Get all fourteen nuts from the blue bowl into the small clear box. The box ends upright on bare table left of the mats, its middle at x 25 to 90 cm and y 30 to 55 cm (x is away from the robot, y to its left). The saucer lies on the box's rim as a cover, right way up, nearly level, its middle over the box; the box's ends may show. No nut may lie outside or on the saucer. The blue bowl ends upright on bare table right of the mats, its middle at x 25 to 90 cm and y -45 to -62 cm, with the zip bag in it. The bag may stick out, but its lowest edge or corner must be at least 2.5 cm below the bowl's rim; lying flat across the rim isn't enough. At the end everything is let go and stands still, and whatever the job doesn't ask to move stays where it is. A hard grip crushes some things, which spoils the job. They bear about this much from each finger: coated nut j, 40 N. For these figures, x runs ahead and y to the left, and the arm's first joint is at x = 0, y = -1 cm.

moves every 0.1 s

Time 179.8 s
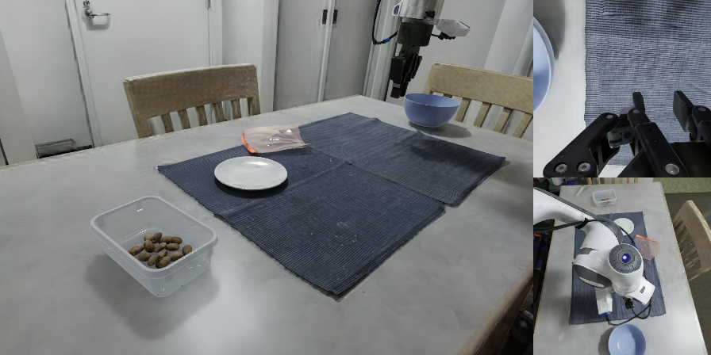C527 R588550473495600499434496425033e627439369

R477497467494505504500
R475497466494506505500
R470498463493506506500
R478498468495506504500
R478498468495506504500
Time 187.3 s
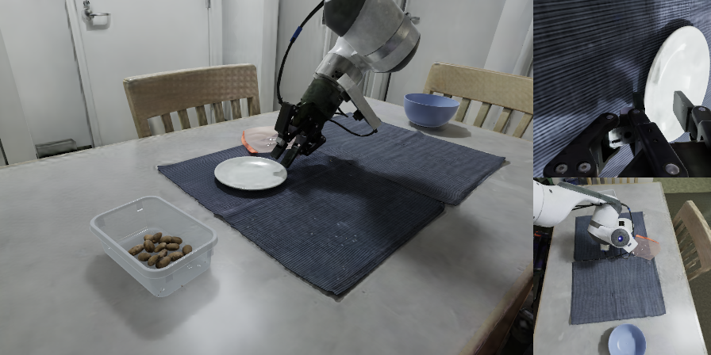C527 R512570410447575460438434458033e617449373

R494512503501499503500
R493512503501499503500
R493509504501499503500
R492506504501499503500
R490506502501499503500
R488506501501499503500
R485506499501499503500
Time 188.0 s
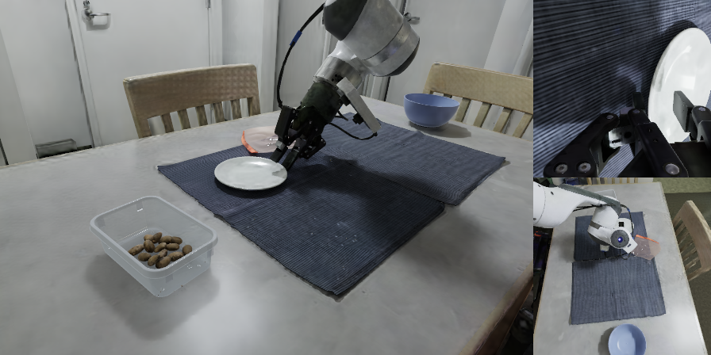C527 R512572410447575460438434458033e616450373

R484506498501499503500
R500500500500500500500
R500500500
hold
hold
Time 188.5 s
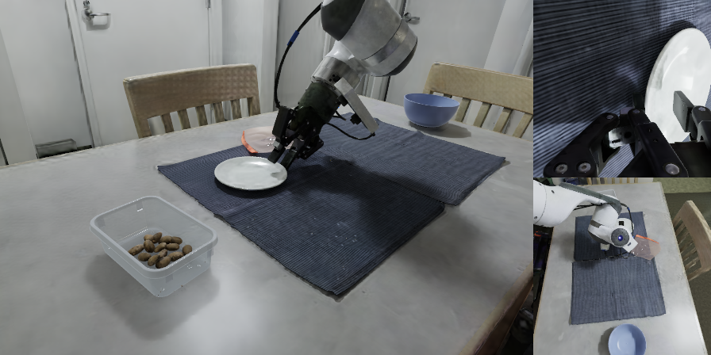C527 R511572409448575460438434457033e616450373

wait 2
R498500501500500501500
R495501501
R491501501500500503500
R489501502501500503500
R489501502501500503500
R489501502501500503500
R489501502500500503500
R489501502500500503500
R490501502500500503500
R491501502500500503500
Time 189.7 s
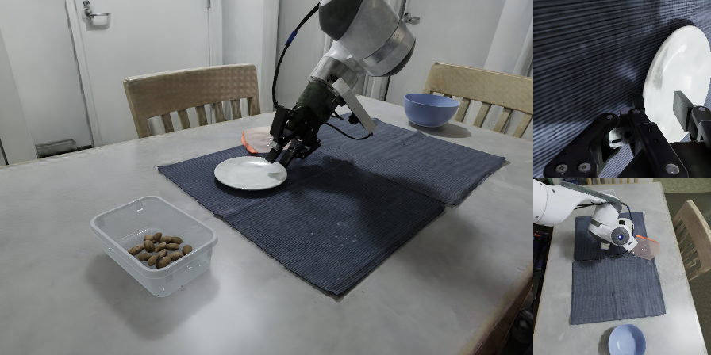C527 R509572409447575461438434457033e615450373

R493501502500500503500
R496501502
R498501501
hold
hold
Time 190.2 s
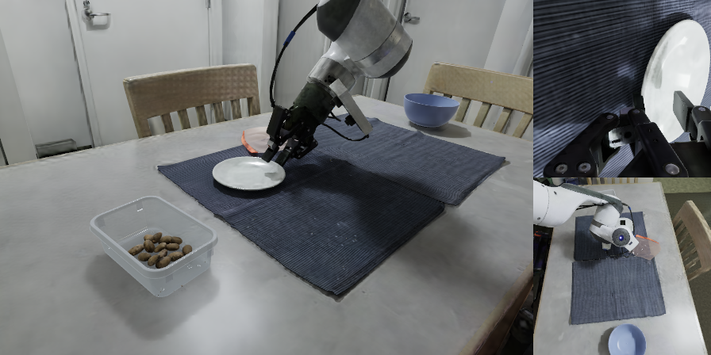C527 R508572410446574461440433457033e615451374

hold
R502501499
R503502501500499500491
R505504502500499500491
R506505503500500500484
R508504505500500500490
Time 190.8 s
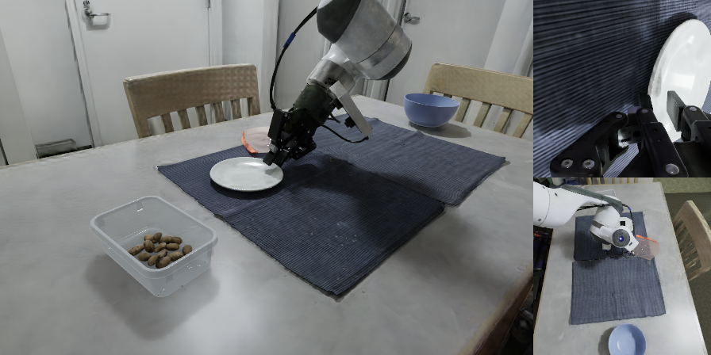C527 R508573410445574461440433457018e615452374

R509505505500500499484
R509504506500500499491
R508504505500499499488
R508503504500499499491
R508503504500499499491
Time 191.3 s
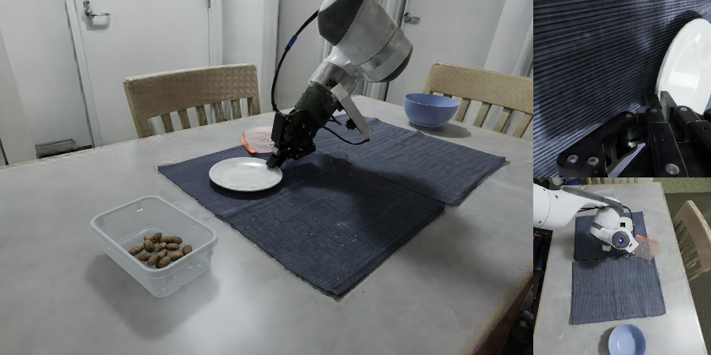C527 R508574410445574461440432457008e615453374

R508503503500499499491
R508503503
R508503503
R508502503
R508502503
R508502502
R507502502
R507502501
R506502501
R505502500
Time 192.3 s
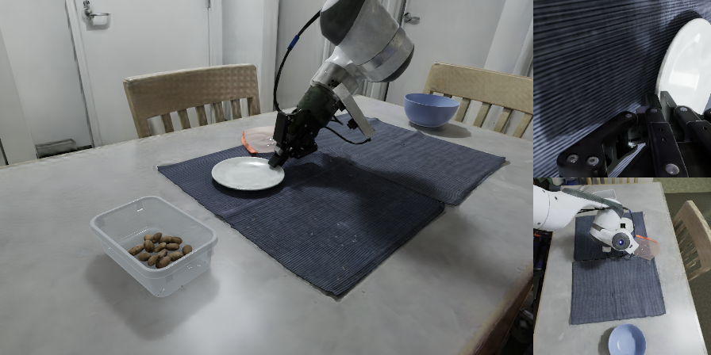C527 R509574411445573461440432457008e616453375

R504502499
R503502498
R502502498
R502502498
R502493498497499503492
R502483498494499507492
R501467497491499512492
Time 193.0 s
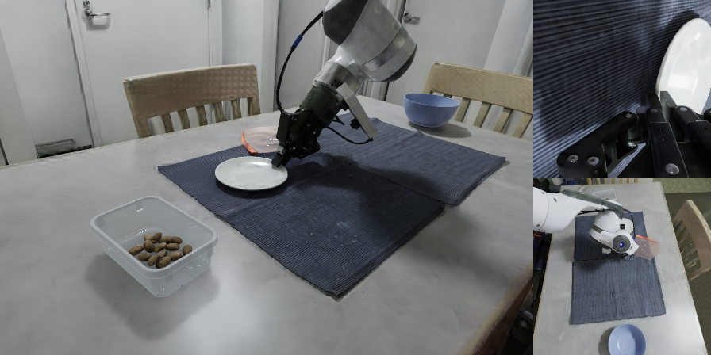C527 R511573412444572458442430458008e618453375

R497452497488500516492
R492439496487501518493
R489431496486501519494
R483433483486498519500
R477437470486496518500
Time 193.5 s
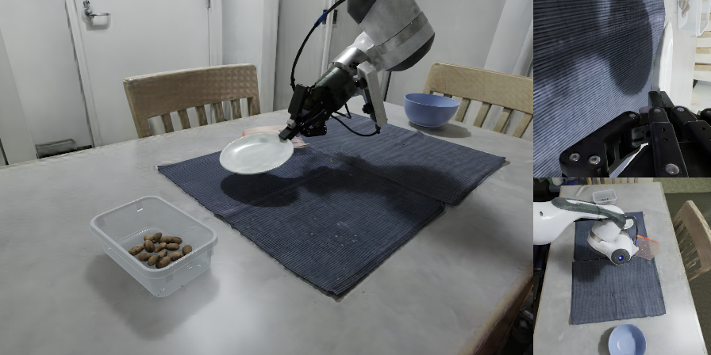C527 R513557410433554449457416468004e628454376

R473454458489494515500
R471469450491492511497
R473480444493491508497
R474485443494491506497
R474487444495491505497
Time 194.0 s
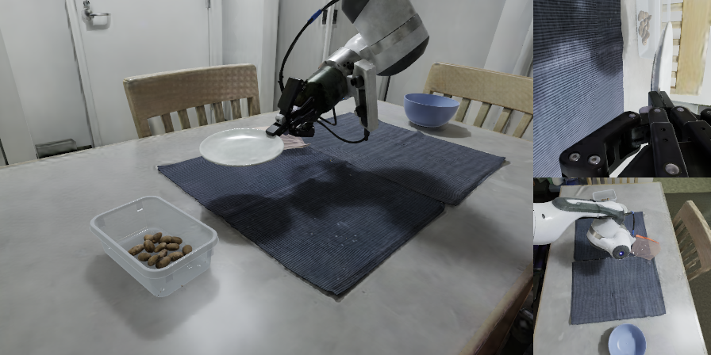C527 R506552395434542438469409472004e628456377

R475487444495491505497
R480485458496494504497
R479486459496495503497
R477487459497496503497
R475488456497496503497
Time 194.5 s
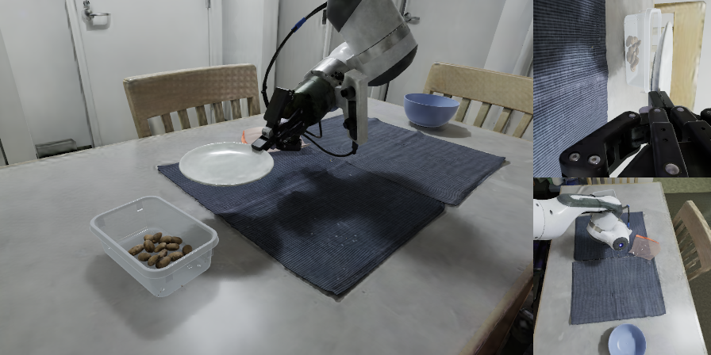C527 R500553381439538430475407472004e625458377

R469491453497497502497
R465494453498498502497
R467494460
R467495462
R468494466
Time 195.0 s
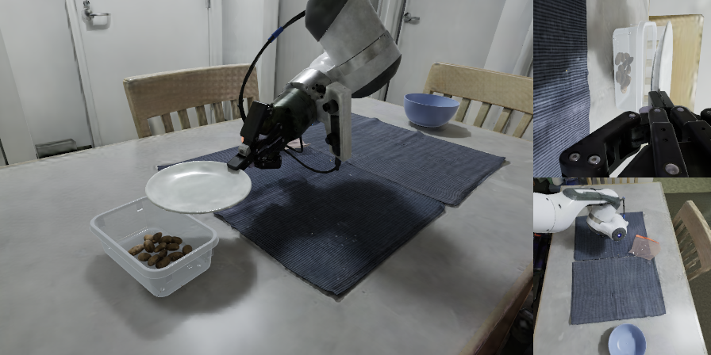C527 R492555367442536427477407472004e619460377

R470493469
R477491476
R479491479
R481490481
R481489482
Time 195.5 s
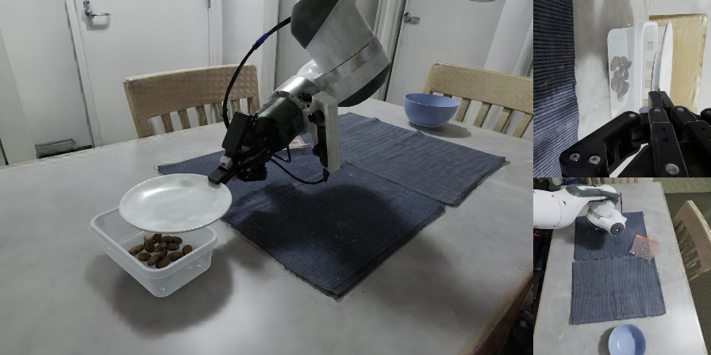C527 R486557361442536427477407472004e615462377

R482489482
R483489483
R483489483
R484489484
R484488484
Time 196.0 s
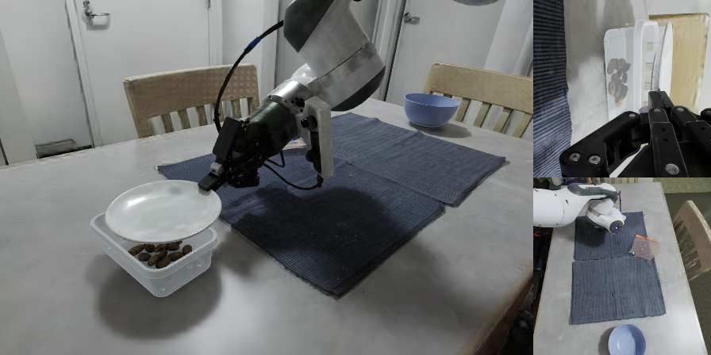C527 R483558357442536427477407472004e613463377

R485488485
R487487487
R489487489
R490486491
R491486492
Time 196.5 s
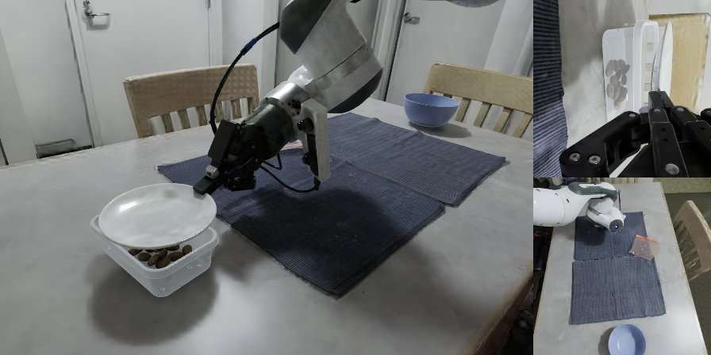C527 R482558356441536427477407472004e612463377

R491486492
R493488492
R497492495
R501496498
R503498501
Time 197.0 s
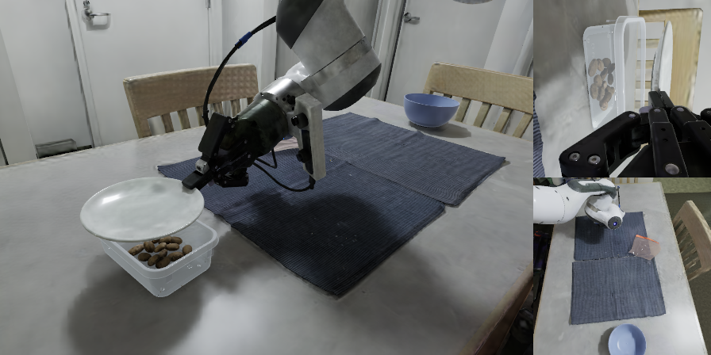C527 R479555353440534428478406474004e611462377

R503499502
R503500502
R503501501
R503502500
R502502500
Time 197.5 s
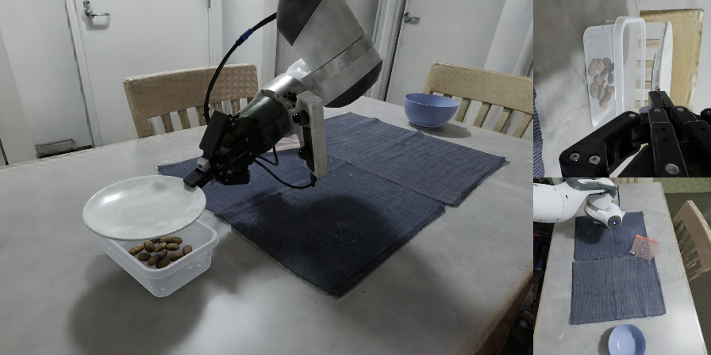C527 R479555354440535428477406473004e611461376

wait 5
R500502500
R500505500
R499506500
R499508500
R498510499
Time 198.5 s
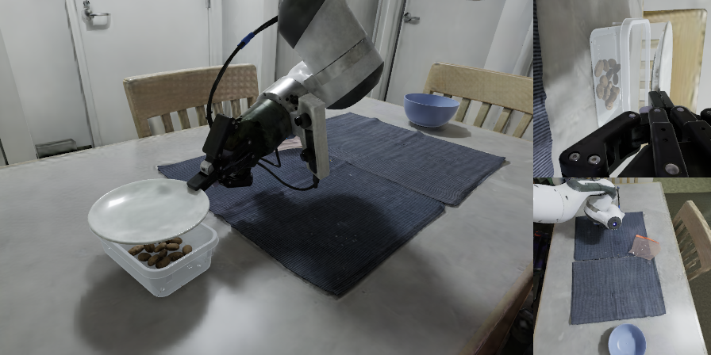C527 R480556354440536428476407473004e612461376

R497509498
R496510498
R495511497
R494511498
R493512498
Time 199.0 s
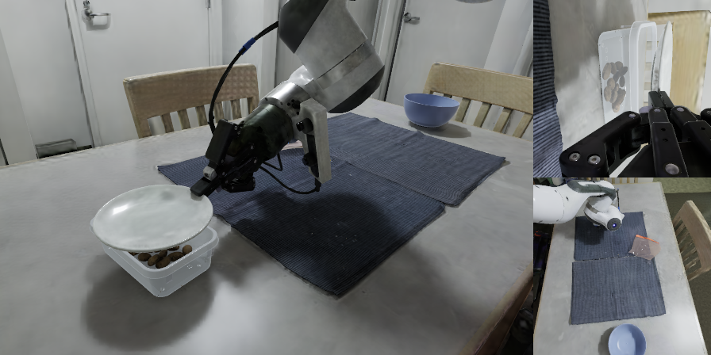C527 R481558354441537428476407473004e611462376

R493513499
R492512500
R491513501
R490514501
R489513502
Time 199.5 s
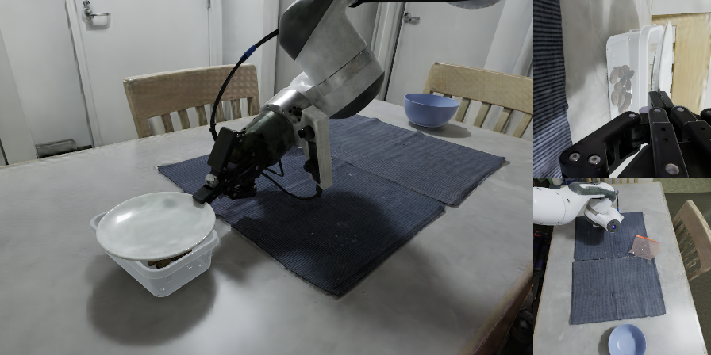C527 R482561353441536428476407473004e611463377

R489511502
R489509502
R490507502
R500500500500500500497
R500500500
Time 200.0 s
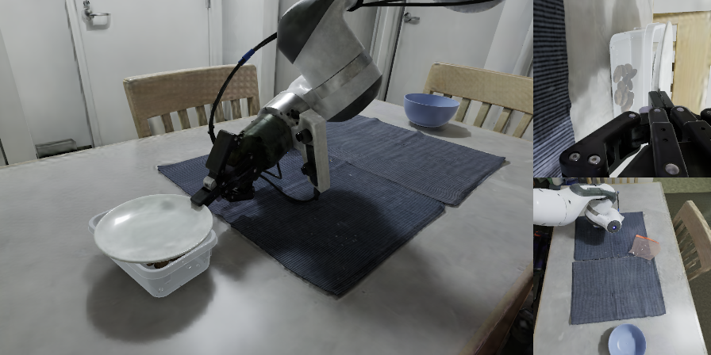C527 R481562354440536428476407473004e610464377

hold
hold
hold
R501500500500500500519
R501500500500500500519
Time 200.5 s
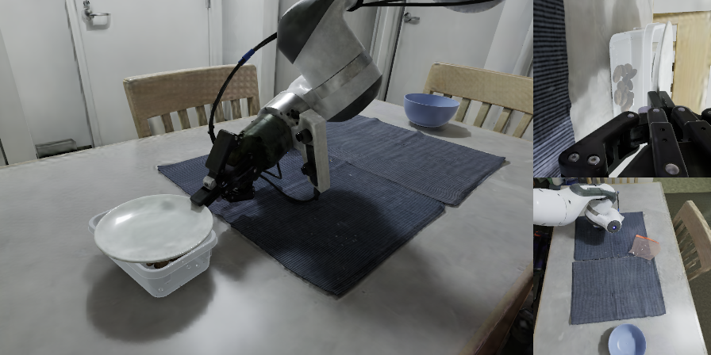C527 R481562354440536428476407473010e610464377

R501500500500500500517
R501500500500500500508
hold
hold
hold
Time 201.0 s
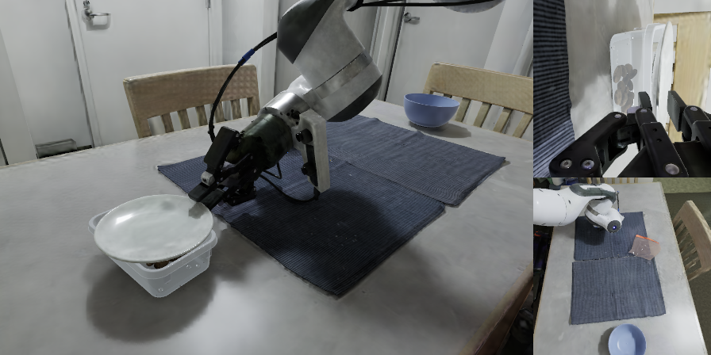C527 R481562354441536428476407473023e610464377

hold
hold
hold
hold
hold
hold
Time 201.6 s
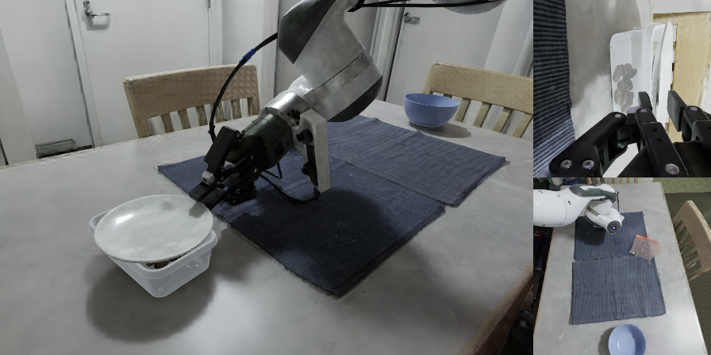C527 R482562354440536428477407473023e611464377

hold
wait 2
R509495509
R517490519
R524483528503502495500
R531477532506504490500
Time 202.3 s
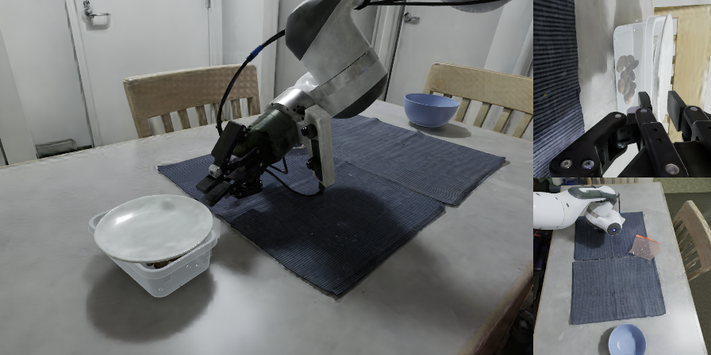C527 R484560360438537430474407473023e614463377

R528478523506502490500
R528477521509503485500
R528478522511505482500
R526482528514508478500
R527485534515509476500
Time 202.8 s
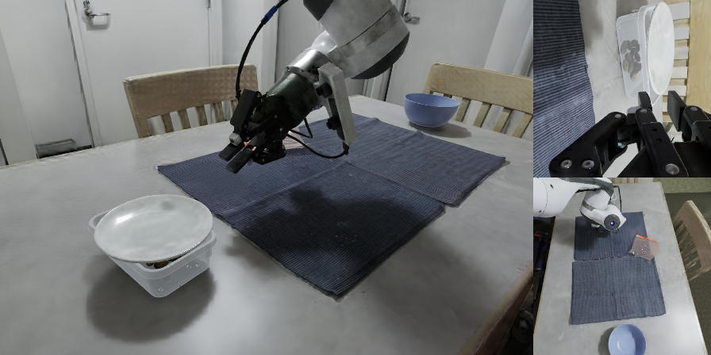C527 R491553370440552439458415469023e617448372

R525491539516509475500
R521496543516509475500
R515499546517510475505
R510501548517510476505
R505500551516510477505
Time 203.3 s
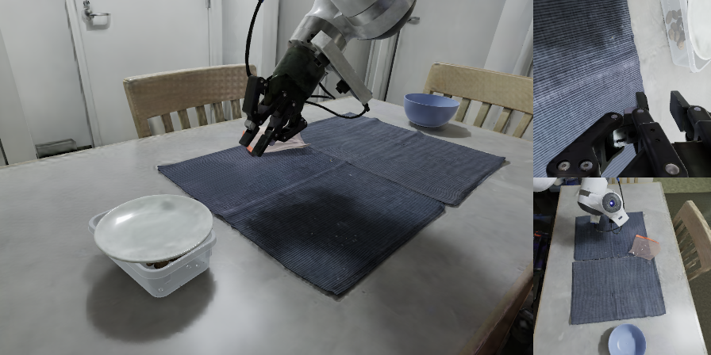C527 R498554385452577457431437464028e610434362

R502498554516510478500
R500498555515511478500
R499498555515511479500
R499497555514511479505
R499497554513510479505
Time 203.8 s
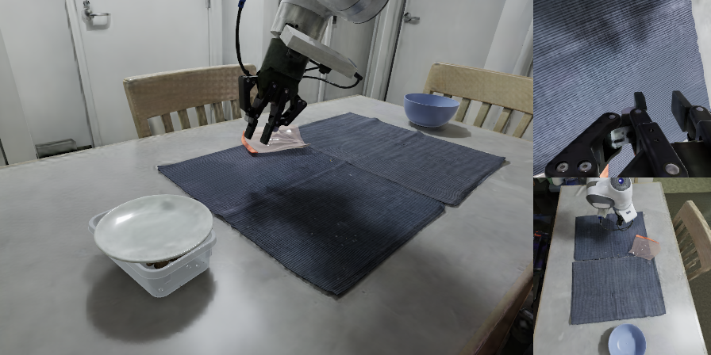C527 R500557404471593479413465466032e598432356

R499494538509507485500
R498495535508506486500
R498497533507506486500
R498499534506506486500
R496499526504504489500
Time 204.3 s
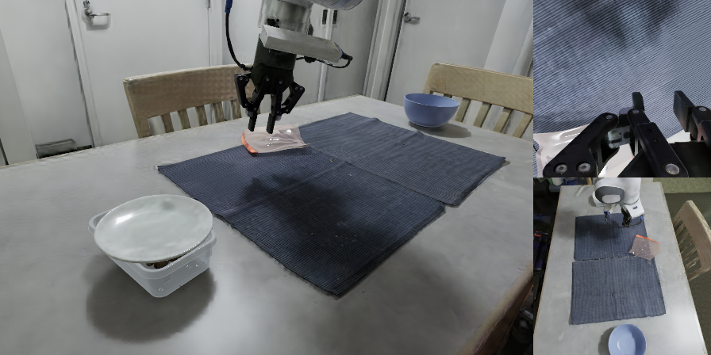C527 R502557416486599491405484472034e591435353

R495499523504504491500
R495498521504503491500
R496497519504503492500
R495496517503502492500
R495495515502502493500
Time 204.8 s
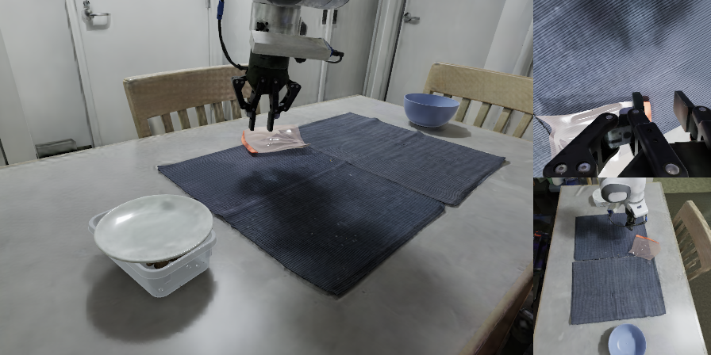C527 R502558422493600497403493475034e587439353

R495495515502502493500
R496495515503502493500
R496495515503502493500
R495494511502501494500
R495494507501500496500
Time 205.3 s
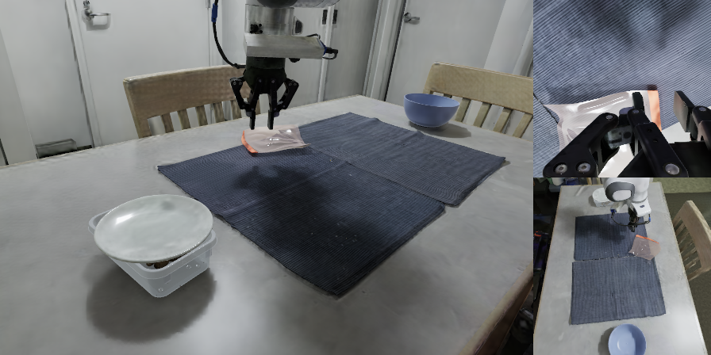C527 R502559426498600500402498478034e584441353

R495493505500500497500
R496493504
R496492503
R496492503
R496493502
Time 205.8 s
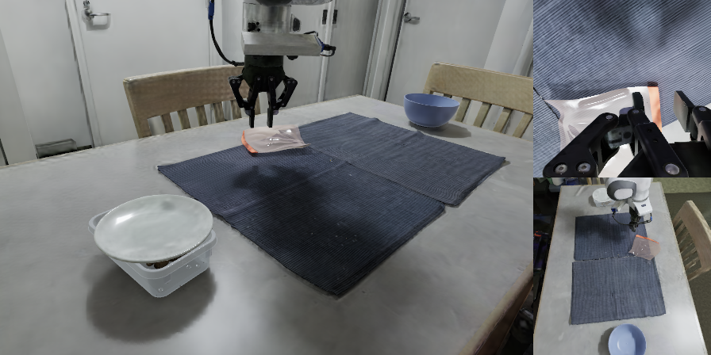C527 R502558427500600500402500478034e583442353

R496496501
R498499500
hold
hold
hold
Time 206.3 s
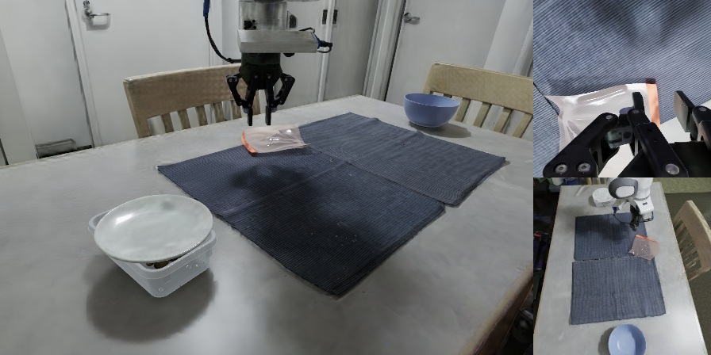C527 R501557427501600500402501478034e582443353

hold
hold
hold
hold
hold
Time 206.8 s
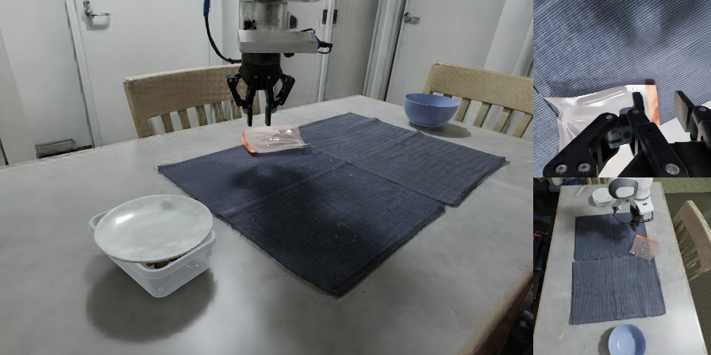C527 R501557427501600500402501478034e582444353

R501511499
R501523498
R501533497
R500537498
R499533500
R498527501502499502500
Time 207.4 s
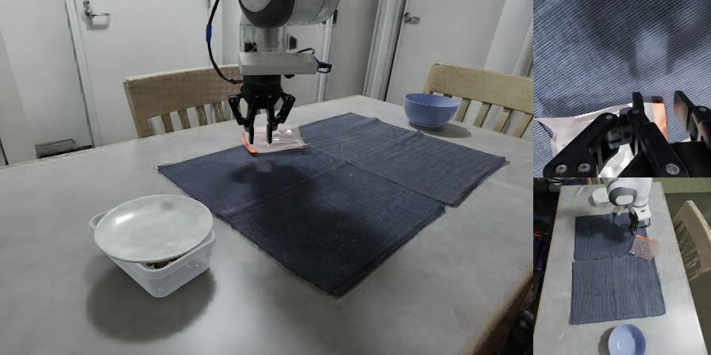C527 R502567425502600497402501479034e581447354

R498521503503499502500
R497517503503499502500
R498513503503499501500
R498511504503499501500
R497511504503499501500
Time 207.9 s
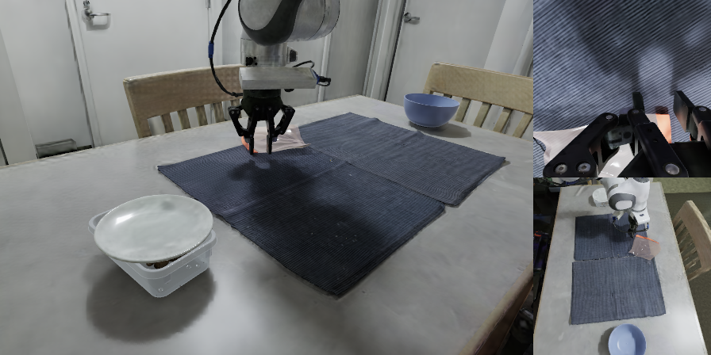C527 R503572425502600497402501479034e580450355

R497509505503499501500
R496507506503499501500
R495505508503499501500
R494504510503499501500
R494503511503499501500
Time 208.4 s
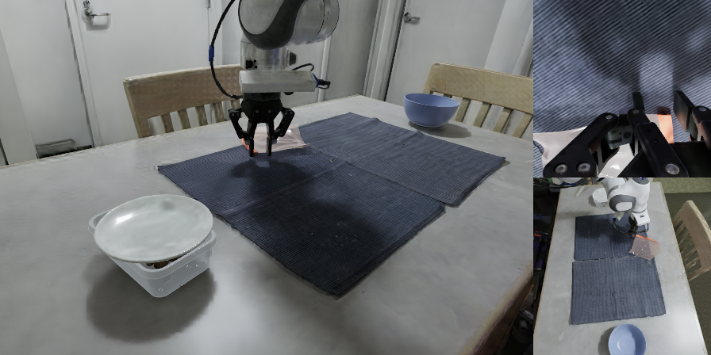C527 R502574426501600498402501479034e580451356

R495504509503498501500
R496504507
R497504505
R497503505
R497503505
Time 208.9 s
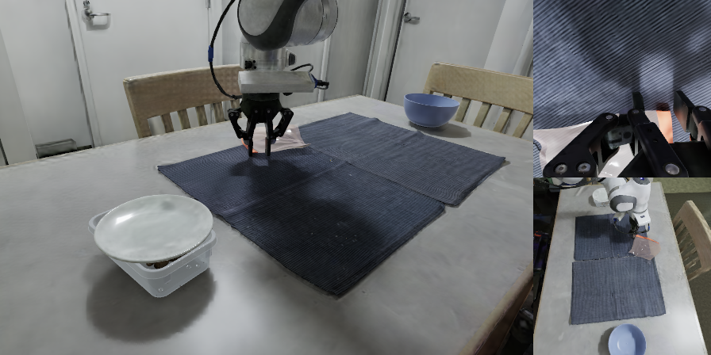C527 R502574427501600498402501479034e579452356

R498502505
R499502504
R500501503
hold
hold
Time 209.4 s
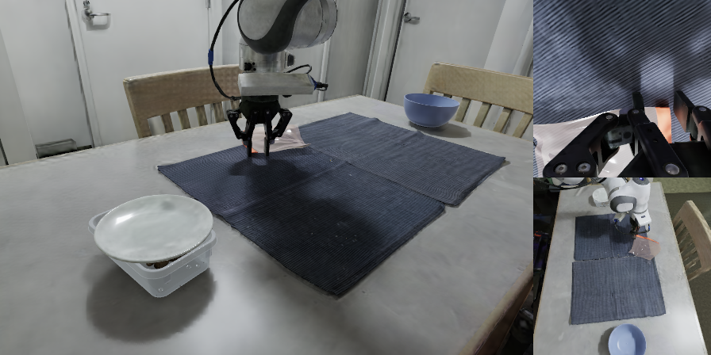C527 R501575428501600500403501477034e579453356

hold
hold
hold
R500498500499501500485
R500497501499501500485
R500497501499501500469
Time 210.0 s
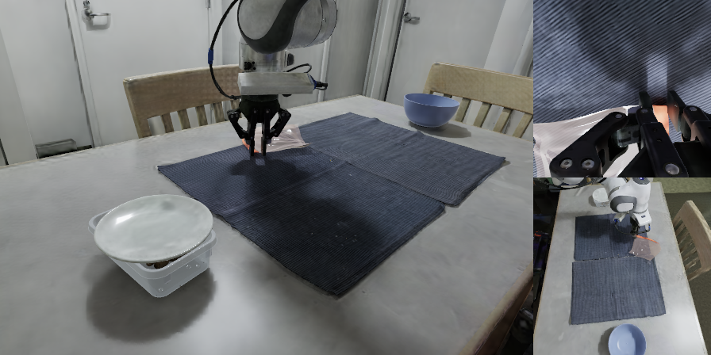C527 R501574428500600501403501477020e579453356

R500498500499501500478
R501500499499501500481
R501500498499501500487
R501500498499501500487
R501500498499501500487
R501500498
R501500498
R501500498
R501500498
R501500498
R501500498
R501500498
R501500498
R501500498
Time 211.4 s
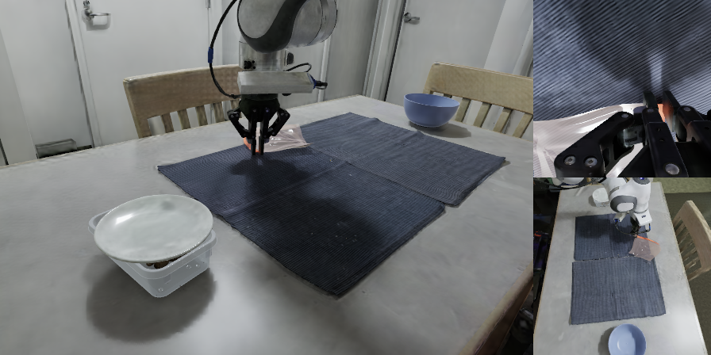C527 R501574429500600501403500477013e579452356

R501500498
R501500498
R501500498
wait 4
R506477502500501505490
R512453506500503510490
R522434511500504516490
R531422514501504520490
